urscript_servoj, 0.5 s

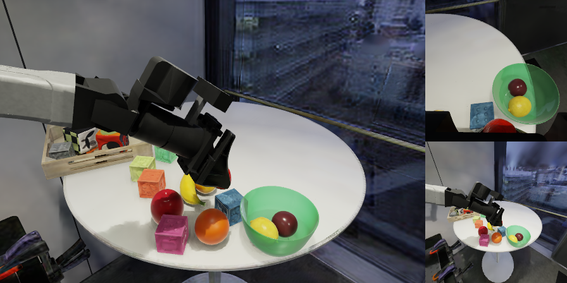R joints -21 107 90 -18 0 -1, 488 -192 149, 77 -30 -57, -36 -93 1, 38. Camera 182 -478 455, 62 62 -48, 70 -71 0
servoj([-0.3730, 1.8647, 1.5767, -0.3153, 0.0024, -0.0112])
rq_move(122)

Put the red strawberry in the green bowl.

servoj([-0.4545, 2.2805, 2.2505, -0.5538, 0.1012, 0.0552])
rq_move(170)
